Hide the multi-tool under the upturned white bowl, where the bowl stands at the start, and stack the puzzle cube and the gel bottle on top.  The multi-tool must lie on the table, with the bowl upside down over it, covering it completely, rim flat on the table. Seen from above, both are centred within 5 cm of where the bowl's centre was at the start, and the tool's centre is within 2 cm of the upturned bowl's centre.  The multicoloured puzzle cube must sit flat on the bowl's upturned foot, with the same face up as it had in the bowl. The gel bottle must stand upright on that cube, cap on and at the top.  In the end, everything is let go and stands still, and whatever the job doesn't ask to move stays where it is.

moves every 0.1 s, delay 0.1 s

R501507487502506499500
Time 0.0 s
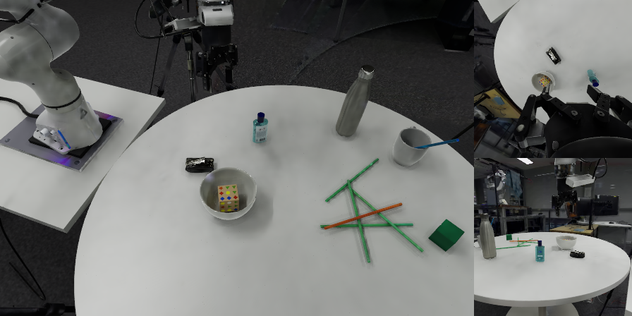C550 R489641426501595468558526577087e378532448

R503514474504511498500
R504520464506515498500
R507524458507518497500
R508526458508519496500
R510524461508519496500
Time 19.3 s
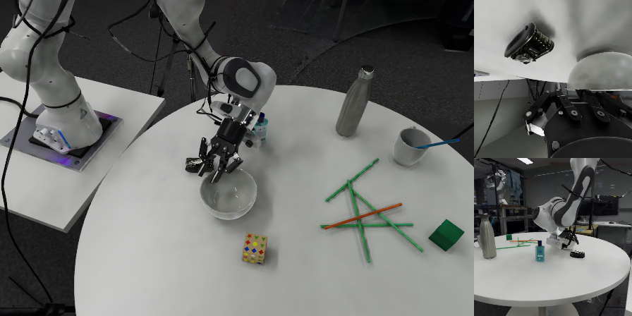C550 R479683383451553431582500442040e432559444

R500498499500500500460
R500498499500500500462
R500498500500500500472
R500499500500500500481
R500499501500500500490
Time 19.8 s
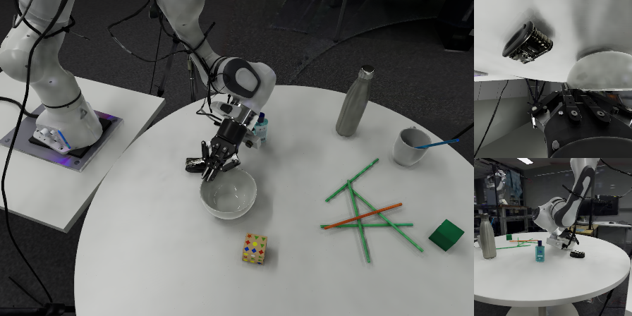C550 R479683382451553430582500443008e432559444

R500499501501500500492
R500499501501500500492
R500499501501500500492
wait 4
R500482501
R499464501
R499465501
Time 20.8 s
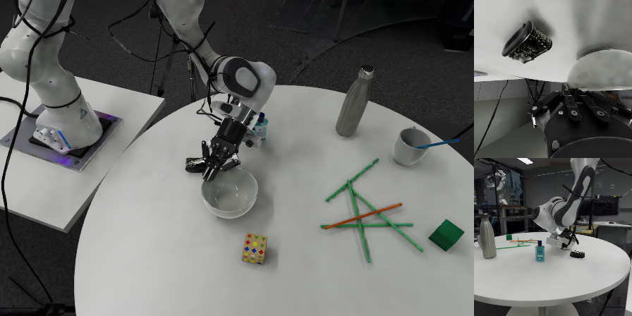C550 R480681383452554430582500443007e431558444

R496471500
R493480500
R492487499498502503493
R493491498497502503493
R494491498497502503493
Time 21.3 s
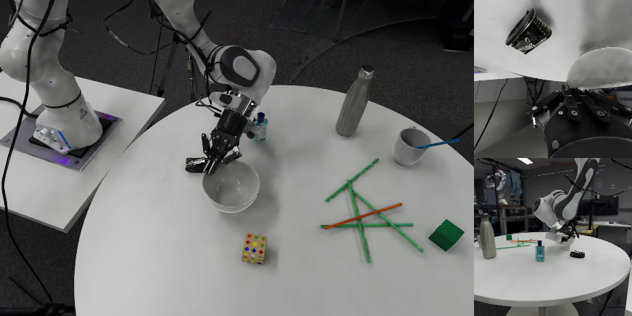C550 R480676383453555431583500444007e427554444

R497492499498501502493
R499494500
R501495500
R502497500
R502498500
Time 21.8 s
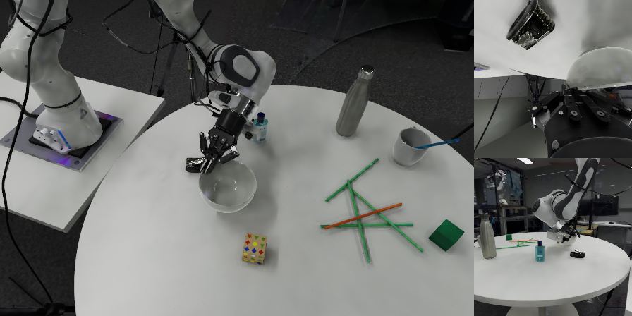C550 R478674383451553431582500443007e427554444

R502499499
R502500499
R502500499
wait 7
R498495494503497507493
R495489490506493514493
R493484486509491519493
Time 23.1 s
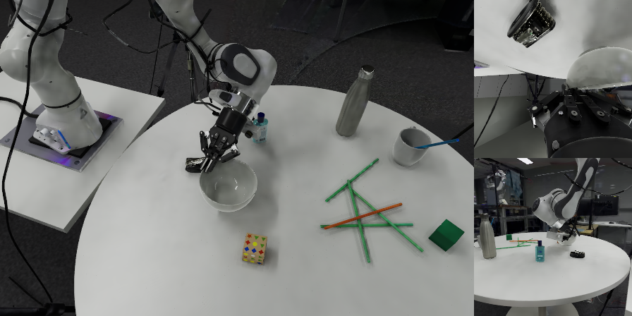C550 R478673382450552431583506445007e427554443

R493481483510489521493
R492480482511489522493
R492480483512489522493
R491481484512489522493
R492482485513489522493
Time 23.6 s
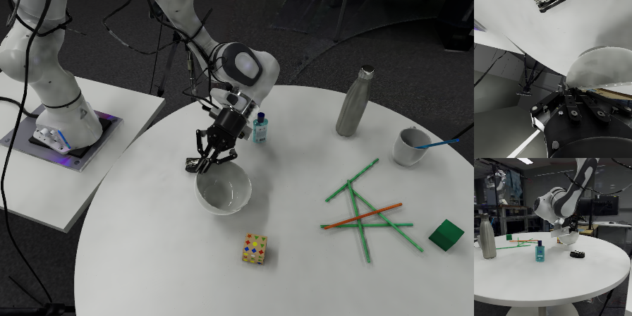C550 R475666376445546430583537459007e426553442

R492484485513489522493
R492485486513489523493
R491487486514489523493
R491488486514490523493
R492490486514490523493
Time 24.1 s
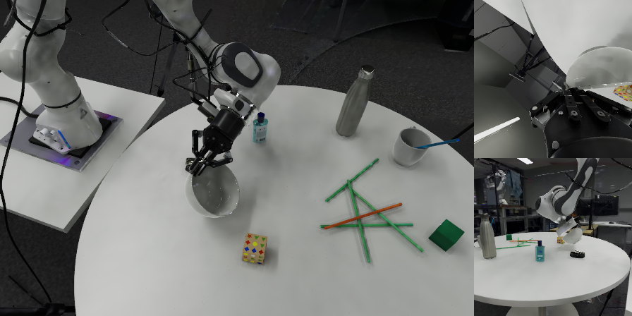C550 R472661370441540430572565477007e425553440

R492491486515491523493
R493493486515491523493
R493495486515491523493
R493497485515492523493
R493500485515492523493
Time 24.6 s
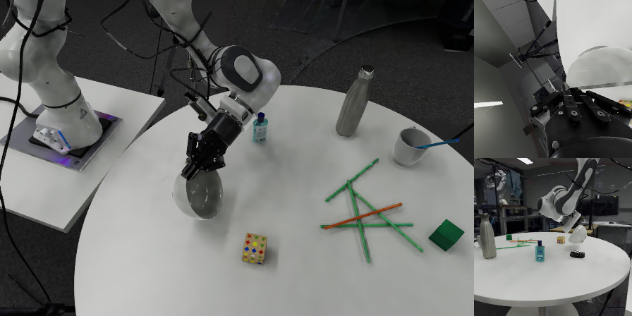C550 R469657365438536430551586498007e426553437

R494502485515492524493
R494505485515492524493
R495507485516493524493
R495509485516493524493
R495510484516494524493
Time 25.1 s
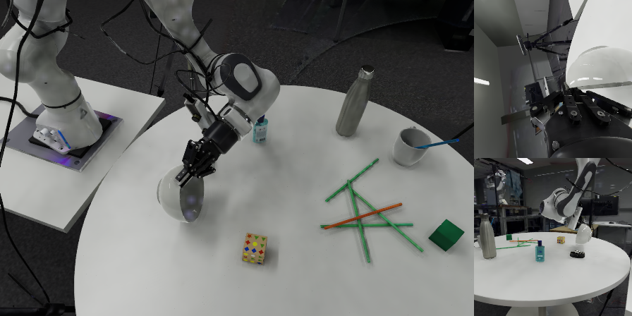C550 R466657360434530431524595519007e427555435

R495511484516494524493
R495512484516495524493
R495514484517495525493
R495516484517495525493
R495517484517495524493
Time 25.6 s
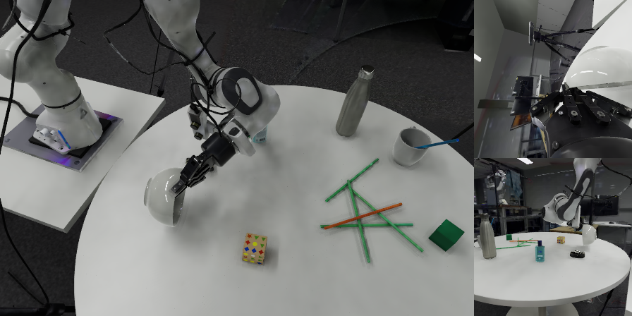C550 R463660354431524432495592539007e431559432

R495519484517496524493
R495519485518496524493
R495521485518497524493
R495522484518497524493
R495523484518497524493
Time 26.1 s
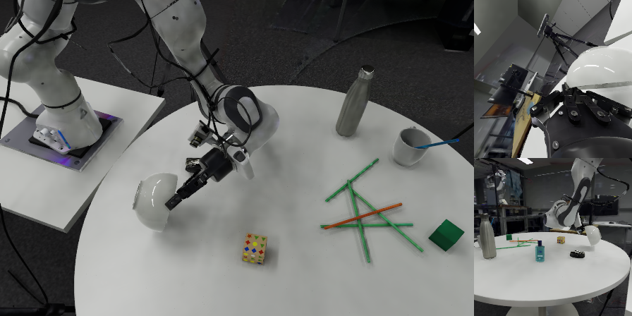C550 R460666349427518434468576556007e435565428

R494525484518497524493
R494526484519498524493
R494527484519499524493
R495531485519499523493
R495534485518499522493
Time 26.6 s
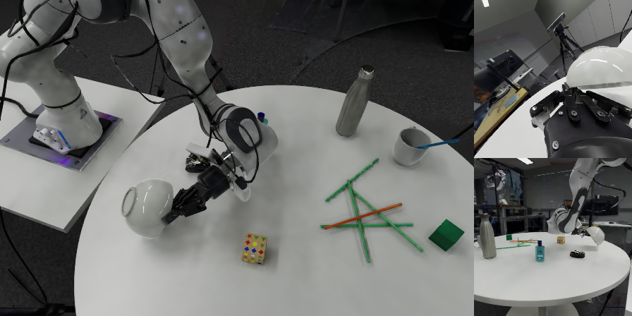C550 R457674343425512435448550570007e440574424

R497536489513499516493
R499535493508500510493
R501526497504500506493
R502517499502500504493
R501509500502500503540
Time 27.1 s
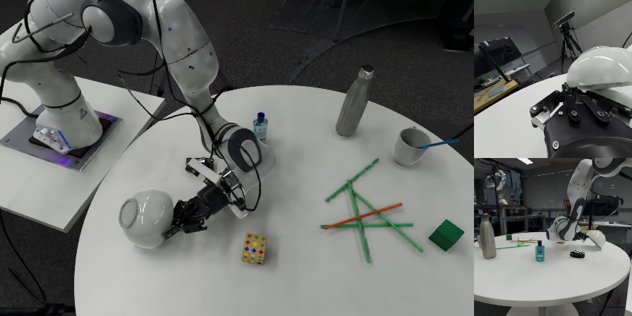C550 R456683340424509436442536573007e443582421

R501506500502500501540
R500506500502500501540
R500508501502500500540
R498509501501500500540
R498508500501500500540
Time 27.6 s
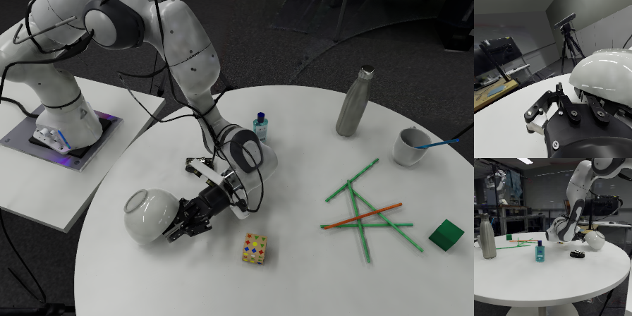C550 R457683340424508436442534574043e444584421

R498507499501500500536
R499505499500500499527
R500502499500500499519
R501501500500500499510
hold
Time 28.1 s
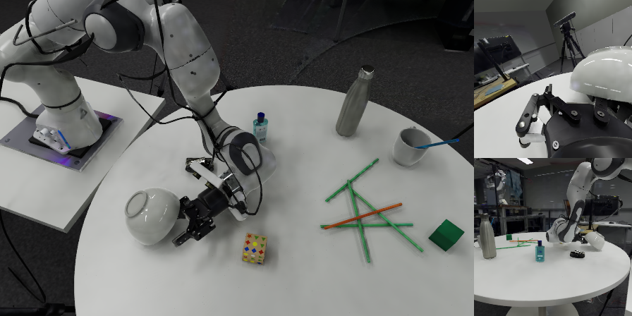C550 R456684340423508436442533574080e444584420

hold
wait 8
R504509504507499497500
R508518507514498495500
R511524511521497494500
R510525513525498494500
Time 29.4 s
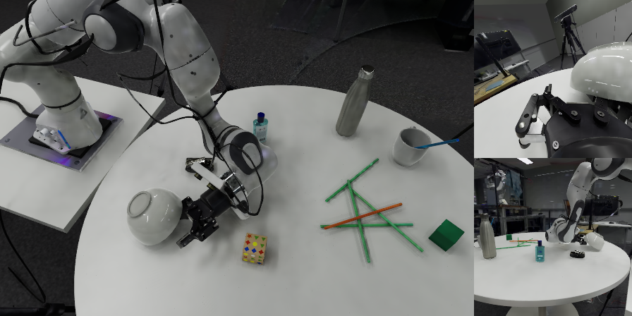C550 R459690341426517435441530575080e443584419

R509521515524498495500
R509517516523498496500
R510510517517499498500
R512504519512499499500
R514500519507499500500
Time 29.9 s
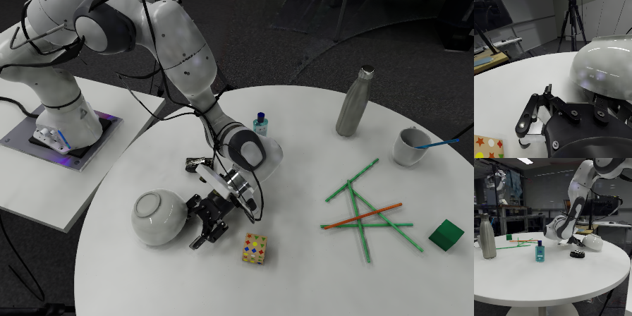C550 R465697346429535439441517579080e441582416

R517499519505500501500
R516497517504500502500
R514496515503500503500
R511496513502501504500
R506497510502501504500
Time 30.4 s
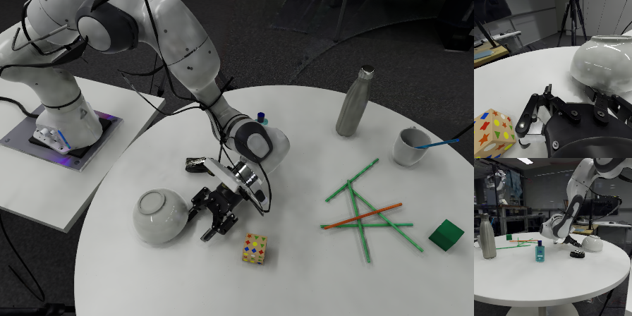C550 R472697351431540439440516578080e442582417

R504497508501501505500
R503497508501501505500
R503497508501501505500
R504497509501501505500
R505497510501501505500
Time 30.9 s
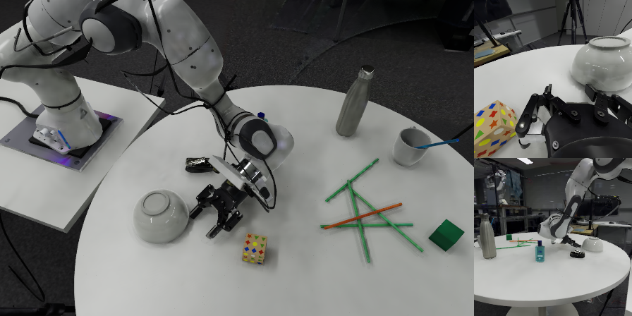C550 R474697352431540439440516578080e443583418

R503498509501502505500
R501500507501502504500
R499500506502501504500
R498501505502501504500
R497500505502501504500
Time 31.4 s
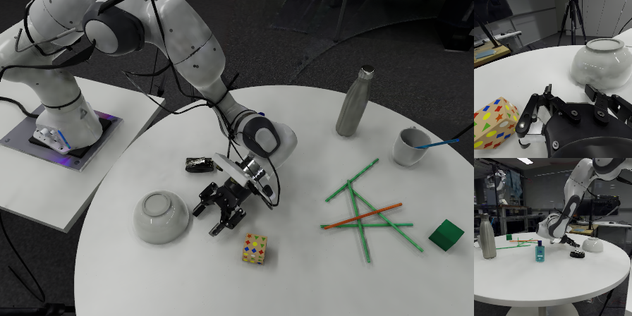C550 R476697353431539439440516579080e443584419

R497500505502501504500
R498500504501501504500
R499500503
hold
hold
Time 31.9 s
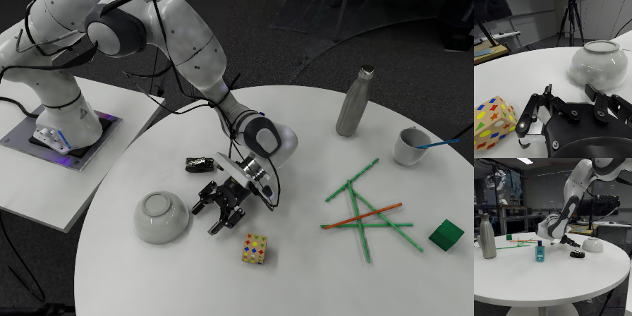C550 R475697355429537441440512579080e444585419

hold
R500499498
R500499498
hold
hold
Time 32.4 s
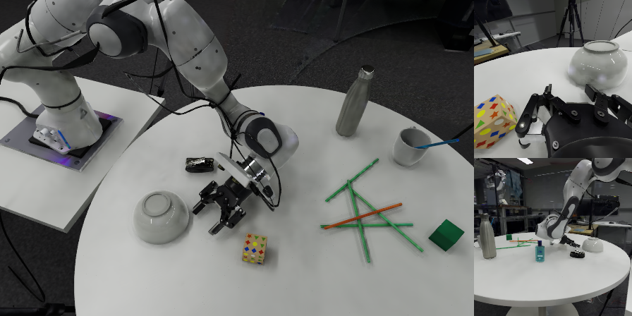C550 R475697355429537441441512579080e444585420

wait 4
R503481507501500498500
R506461513501501496500
R506454522504504490500
R503453529508506484500
R496463535510508479500
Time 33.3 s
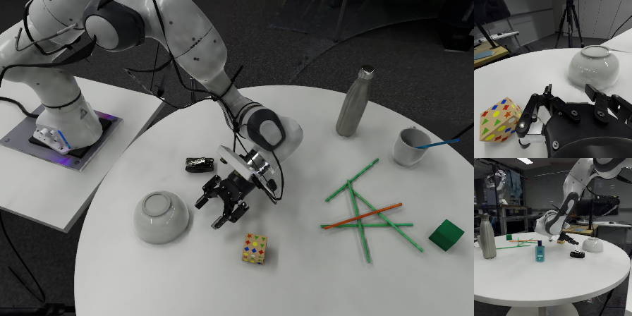C550 R479688359429543444445514582080e441578420

R491473538511508476500
R487485539511509474490
R484492541510509474490
R482495543510510474492
R482496544509510474500
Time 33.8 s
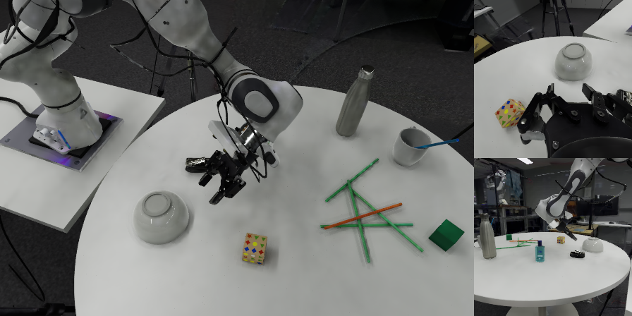C550 R479682372439568461459515590070e429561421

R483495545509510474500
R483494545508510474500
R482493545508511474500
R482493544508511474500
R481493544508511474500
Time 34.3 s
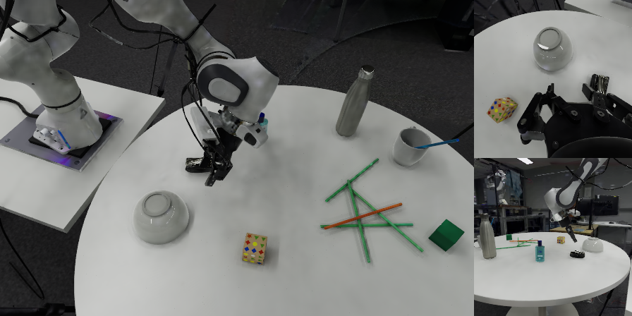C550 R478682387458588478475511596070e415548423

R481492542508511475500
R482493531505508482500
R482493528504507483500
R485494526504506484500
R487495525504506485500
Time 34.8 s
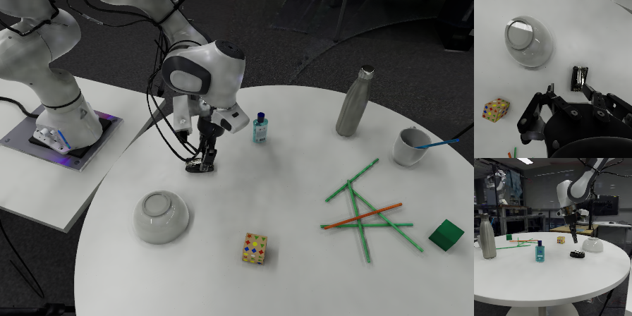C550 R476681399478597491488506599070e403540428

R486495519503504488500
R487498514502503489500
R489501511502503490500
R489504509502503490500
R490505509502502491500
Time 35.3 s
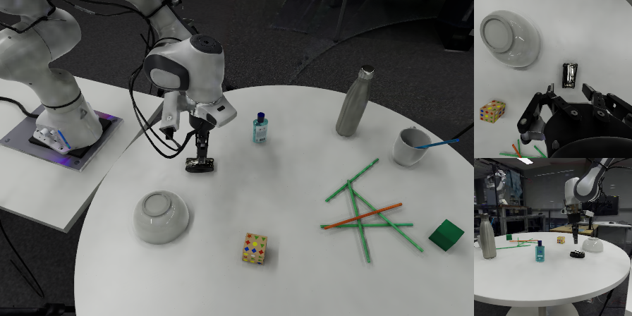C550 R475682405490599498495502600070e398537431

R490505508502502491500
R490504508501502491500
R490502506500502492500
R490500504499501495500
R491498502499500496500
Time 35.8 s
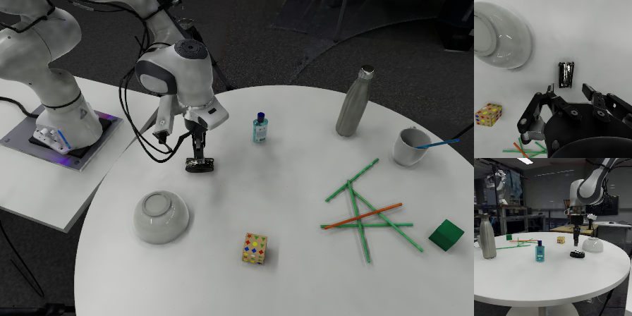C550 R474684407498600501498499600070e397537431

R492497501499499497500
R492496501
R492497500
R492497501
R494497501
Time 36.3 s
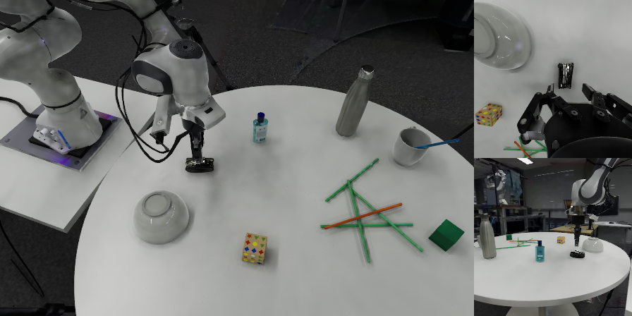C550 R473684407500600501498499600070e396536432

R497498501
hold
hold
R502501499
R502502499
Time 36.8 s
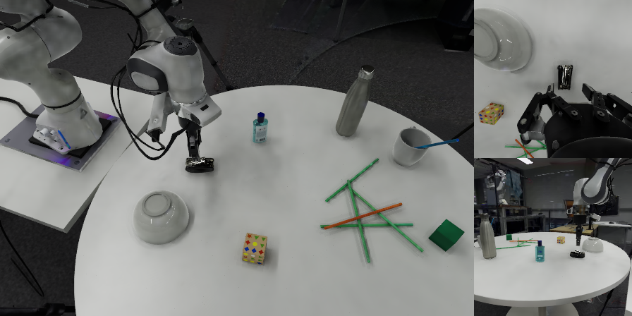C550 R472683408500600500497500600070e395536432

R502502499
R502502500
R502502500
R502502500
R502502500
R502516499
R502530499
R501541499500499501500
R499548498
R500542497
R502533498
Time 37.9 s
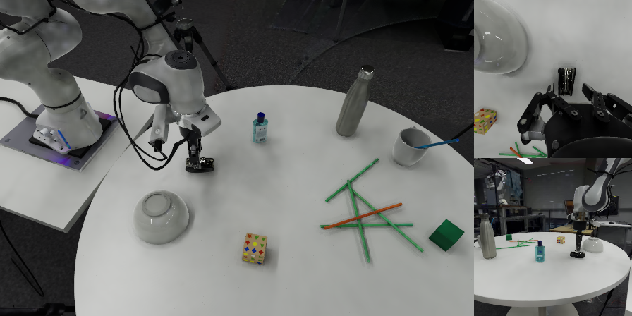C550 R471695408500600501495499600070e402539428

R504520498
R505510499
R505503499
R504500499
R502499499
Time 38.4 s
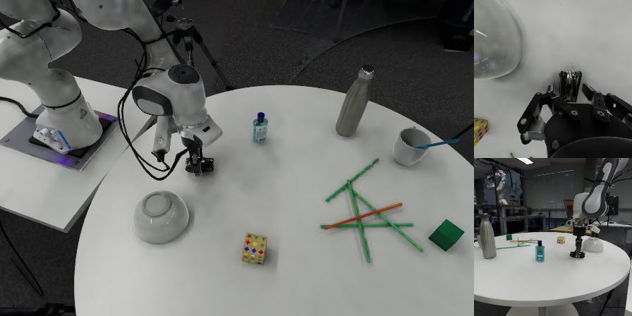C550 R471700408500600502495498600070e407542424

R501500499
R501500499499500500460
R500500499499500500460
R500500499500500500460
R500500499500500500460
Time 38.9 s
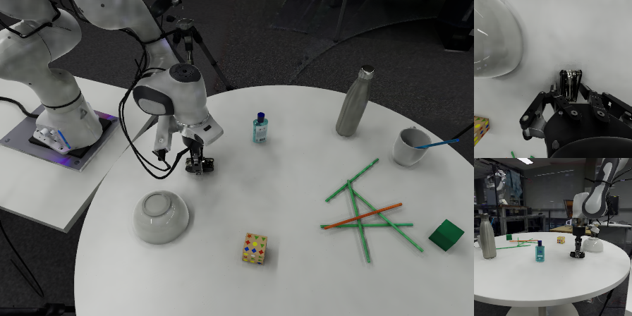C550 R472700407500600500496500600049e408542424

R500500500500500500460
R500500500500500500460
R500500500500500500460
R500500500500500500460
hold
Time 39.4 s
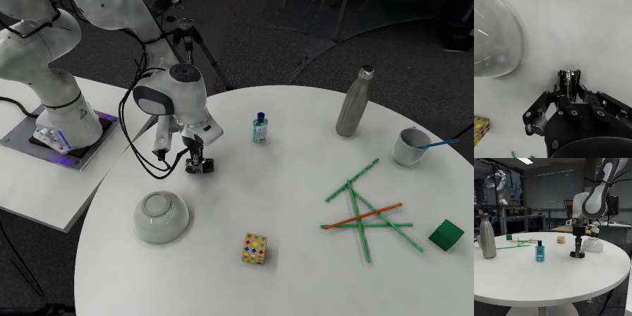C550 R472699407500600500496500600042e406542425

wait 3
R500478500
R500455500
R499456500
R497461500
R494474501
R491486503
R489492503
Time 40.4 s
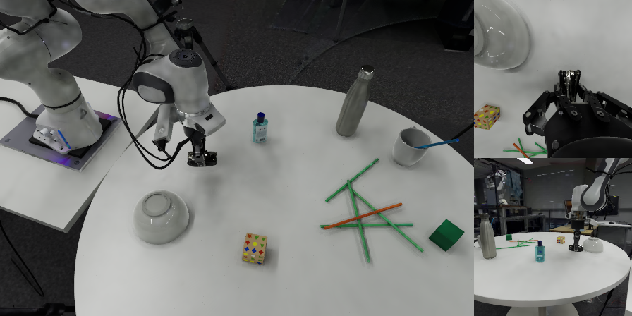C550 R474690406501600499497501600042e401538428

R489494503
R492493502
R495493501
R498495501
R499497501
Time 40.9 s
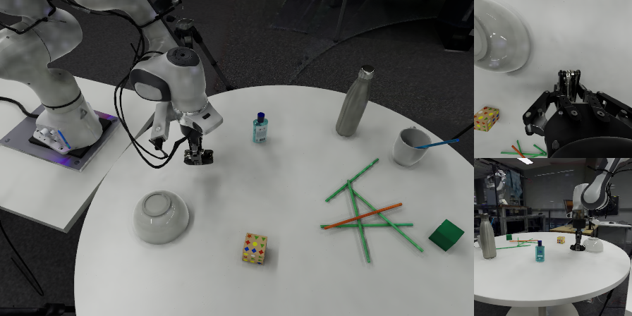C550 R472688407500600500496500600042e399537429

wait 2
R501502499
R502502499
R502502499
R502502499
R502502499
R502502499
R502502500
R510499487500501500490
R518496475500503500490
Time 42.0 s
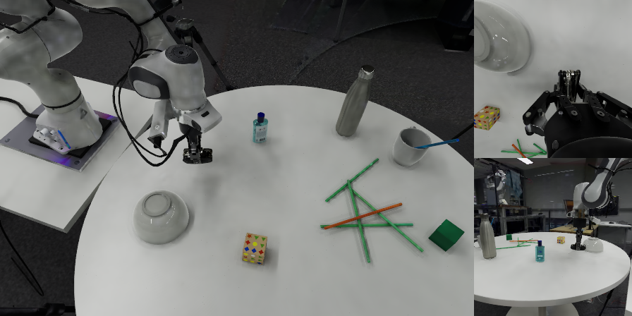C550 R472688407500600500496500600042e398537429

R522494469500504500490
R526498462500504500490
R528503460500504501490
R530507458500504501490
R524508468500503501490
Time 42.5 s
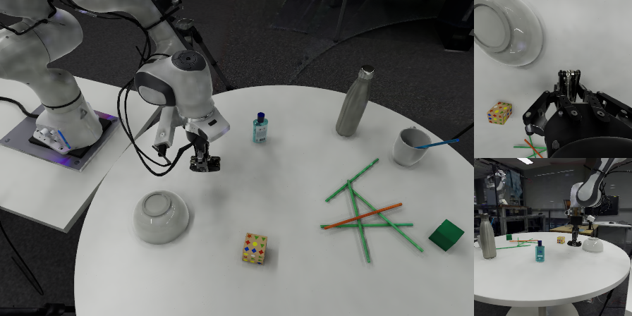C550 R480686395501600500503500600042e401539425

R524510468500503502490
R525510466500503502490
R528509461500503502490
R523507468499503501490
R522513469499503501490
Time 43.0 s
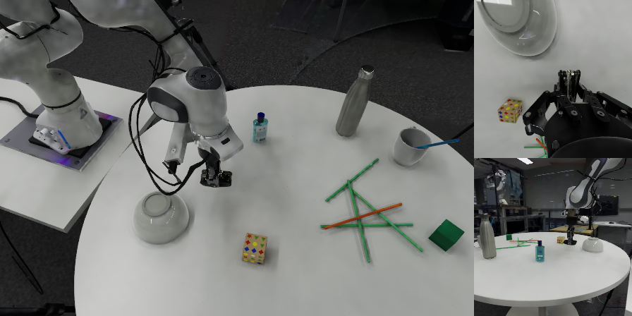C550 R488688383501600501508499600042e408544418

R519518473499503502490
R518520476499503502490
R517520478499503502490
R514517481499503502490
R510516486499502502490
